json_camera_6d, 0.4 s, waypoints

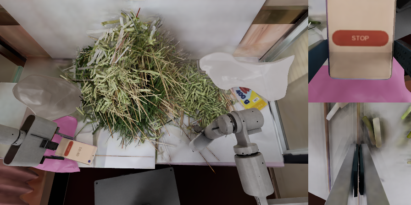R 215 174 748, 4 35 94, 76 -62 20, 1. L -368 187 654, 31 41 86, -25 91 -34, 76. Base. Camera 776, -3 -35 -94
{"right": {"position": [0.215, 0.174, 0.748], "rotation": [-0.653, -0.700, 0.289, 0.756, -0.622, 0.203], "gripper": 0.001}, "left": {"position": [-0.368, 0.187, 0.654], "rotation": [0.916, 0.109, -0.386, -0.252, 0.905, -0.343], "gripper": 0.076}, "base": [0.000, 0.000, 0.000]}

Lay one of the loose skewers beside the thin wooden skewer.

{"right": {"position": [0.213, 0.174, 0.737], "rotation": [-0.657, -0.694, 0.294, 0.753, -0.625, 0.207], "gripper": 0.000}, "left": {"position": [-0.368, 0.187, 0.654], "rotation": [0.915, 0.110, -0.387, -0.253, 0.905, -0.341], "gripper": 0.064}, "base": [0.000, 0.000, 0.000]}
